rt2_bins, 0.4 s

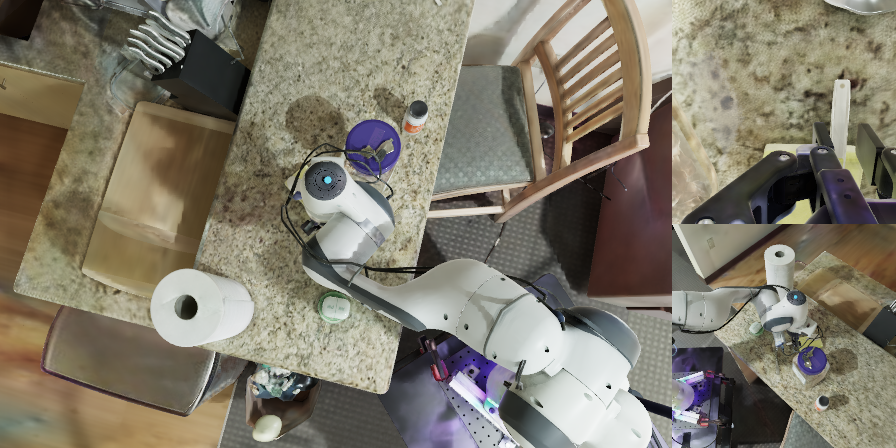R 594 185 35, 0 0 -100, -19 98 0, 22. Camera 407 273 1166, 14 -8 -99, -53 -85 0

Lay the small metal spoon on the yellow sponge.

0 117 120 138 127 135 83 190
